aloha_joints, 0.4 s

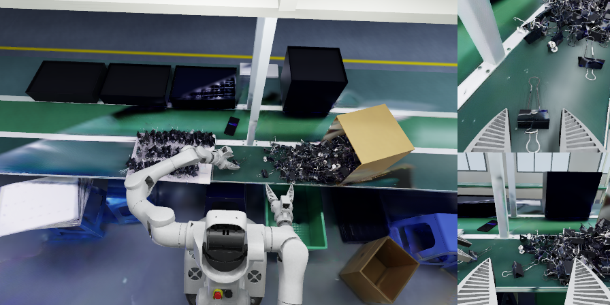R joints -129 4 9 -163 4 -16 6, 332 -266 169, 93 -1 -38, -1 -100 2, 119. L joints -1 48 68 -110 -57 50 -9, 526 -33 41, 29 -57 -77, -89 -46 0, 76. Camera -164 -5 1422, 48 1 -88, 4 -100 1
[-0.025, 0.842, 1.189, -1.927, -1.003, 0.879, -0.154, 0.64, -2.246, 0.069, 0.152, -2.844, 0.078, -0.281, 0.108, 0.99]

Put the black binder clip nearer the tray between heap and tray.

[-0.082, 0.922, 1.099, -2.053, -1.133, 0.993, -0.129, 0.65, -2.246, 0.069, 0.152, -2.844, 0.078, -0.281, 0.108, 0.99]
